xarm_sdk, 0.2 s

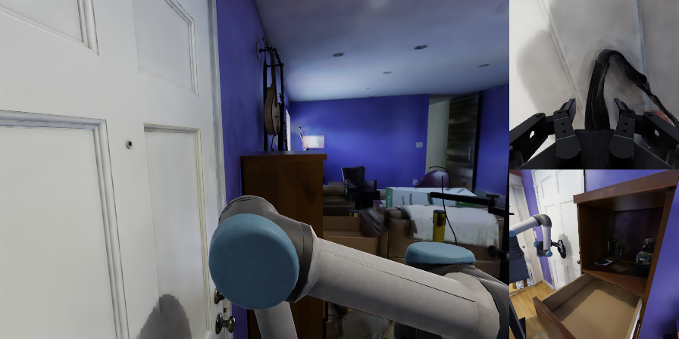R -334 477 -11, -25 95 -17, 94 20 -26, 50. Camera -618 133 478, 90 43 -12, 43 -90 -3
arm.set_servo_cartesian([-334.3, 476.8, -10.8, -123.8, -72.1, 47.3])
arm.set_gripper_position(498)

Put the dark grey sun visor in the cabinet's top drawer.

arm.set_servo_cartesian([-334.8, 479.6, -9.8, -123.5, -72.1, 47.5])
arm.set_gripper_position(88)
